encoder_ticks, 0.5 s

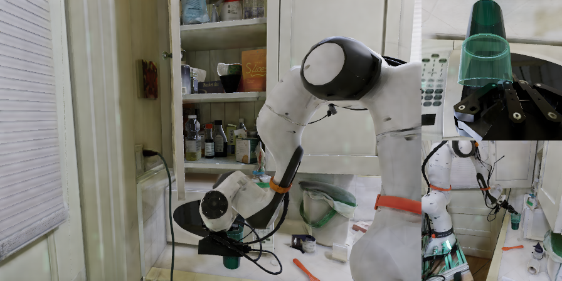R joints -25 14 31 -134 -110 139 138, 602 -23 136, 63 -49 -60, 61 79 1, 8. Camera -83 429 562, 85 -51 -10, -51 -86 -1
1760,2212,2402,520,791,3634,3617,8

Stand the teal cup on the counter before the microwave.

1760,2213,2401,522,792,3639,3616,31
